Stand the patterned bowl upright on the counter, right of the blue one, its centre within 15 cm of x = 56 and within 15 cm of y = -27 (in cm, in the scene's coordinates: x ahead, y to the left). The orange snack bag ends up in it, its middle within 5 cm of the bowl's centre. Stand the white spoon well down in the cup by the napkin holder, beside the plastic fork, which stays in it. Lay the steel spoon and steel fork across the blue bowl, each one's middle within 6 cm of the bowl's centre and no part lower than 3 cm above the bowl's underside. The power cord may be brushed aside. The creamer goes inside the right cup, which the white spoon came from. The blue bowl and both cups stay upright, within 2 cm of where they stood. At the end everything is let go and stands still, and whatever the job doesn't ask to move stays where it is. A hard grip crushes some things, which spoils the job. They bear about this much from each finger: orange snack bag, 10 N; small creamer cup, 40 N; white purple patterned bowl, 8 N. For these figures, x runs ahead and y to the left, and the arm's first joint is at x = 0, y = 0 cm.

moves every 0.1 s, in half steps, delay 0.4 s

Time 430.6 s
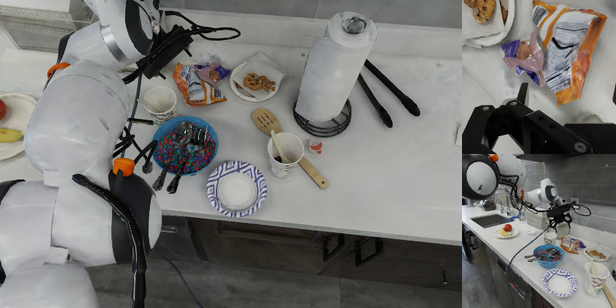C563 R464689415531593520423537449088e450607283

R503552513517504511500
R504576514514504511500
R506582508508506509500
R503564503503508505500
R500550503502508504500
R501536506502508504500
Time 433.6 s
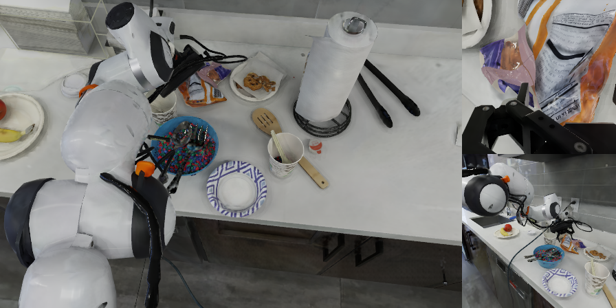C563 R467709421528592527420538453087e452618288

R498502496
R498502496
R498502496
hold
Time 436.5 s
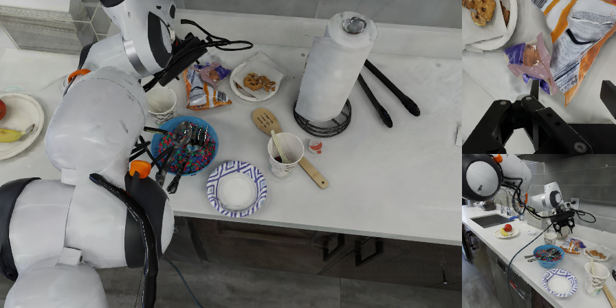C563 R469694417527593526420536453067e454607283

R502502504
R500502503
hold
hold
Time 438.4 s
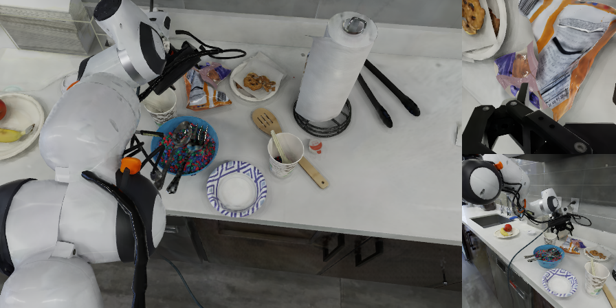C563 R468703415535591522421541454088e450611285

R515506507501508493500
R513506506499508494500
R515508507499508494500
R516510508499506494500
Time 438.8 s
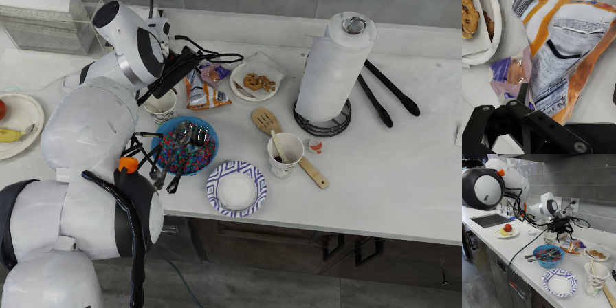C563 R469707416538590521422543455088e449615287

R516510508499506494500
R513506506499506494500
R511500506499506494500
R509496505501506496500
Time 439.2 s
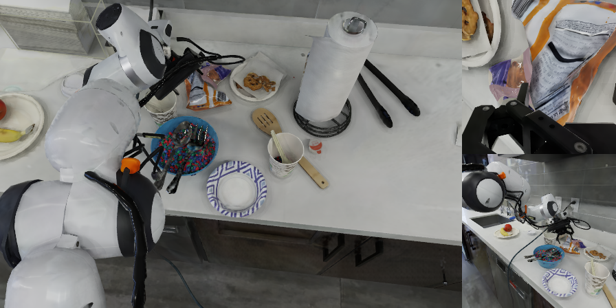C563 R470709416538590521422543456088e449617288

R509492505501506496500
R509492505501506496500
R509492505501506496500
R507494504499506494500
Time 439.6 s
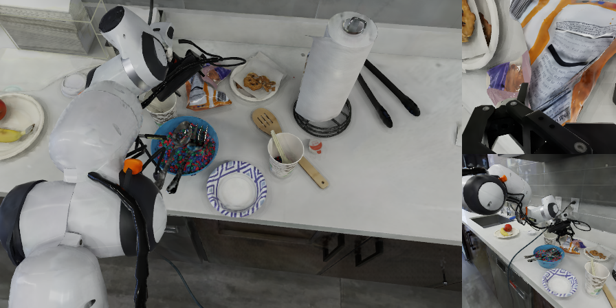C563 R471711417539590520422544456088e449619288

R504498501
hold
hold
R496500499
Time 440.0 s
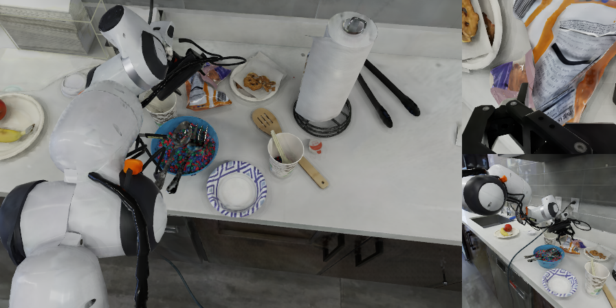C563 R472710417540590520421545457088e449620289

hold
hold
hold
hold
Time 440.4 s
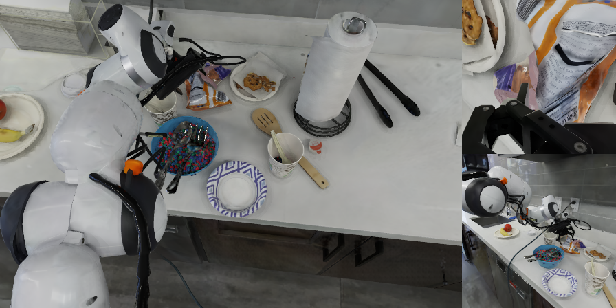C563 R472710418541589519421546458088e449621289

hold
R501500498499500502479
R501500498499498502479
R501500498499498502482
R500500500500498500493
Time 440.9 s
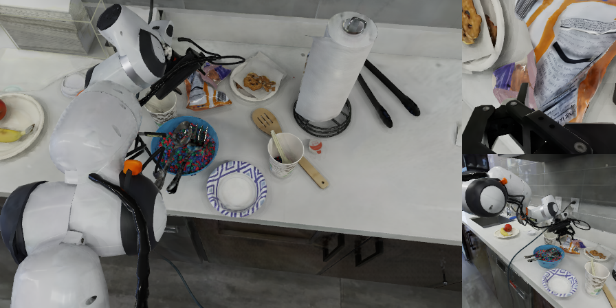C563 R472710418541589519421546458088e449621289

R500502497
R500502497
R500502497
R500502497
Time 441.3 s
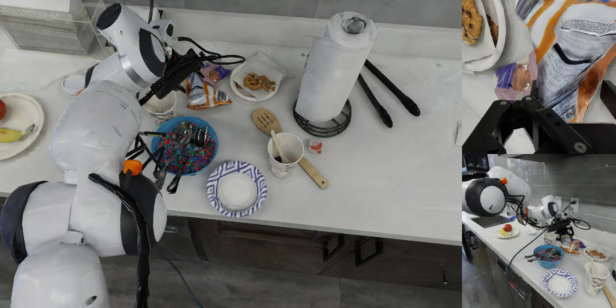C563 R472710418542589519421546459067e449621289

R500502497
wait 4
R500494497
R498486499
R498470499
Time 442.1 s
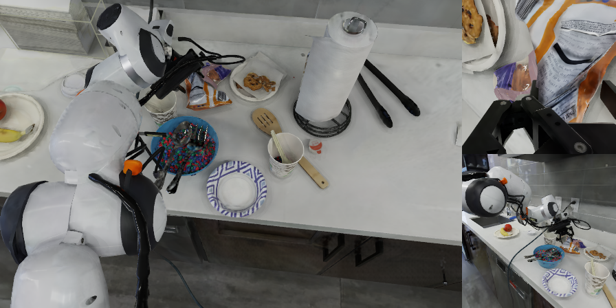C563 R472710418542589519422546458067e449621289

R497454500
R496438502
R494428501
R493426496
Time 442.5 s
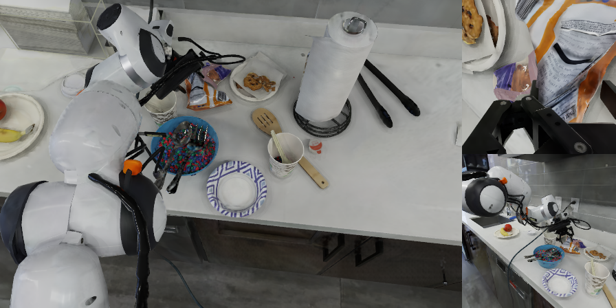C563 R472710417542589519422546458067e449621289

R489426494
R487446494
R487466494
R487484494496502505500
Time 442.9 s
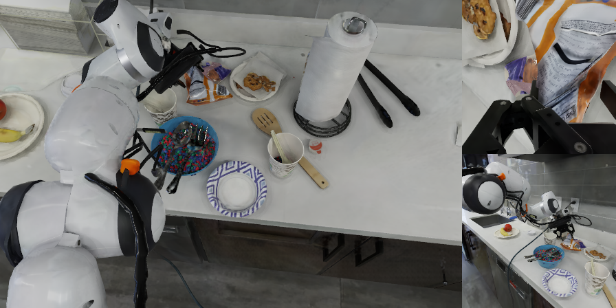C563 R473703419542588521422547458067e449618288

R488492496498502506500
R488494496498502506500
R490492497
R494492498
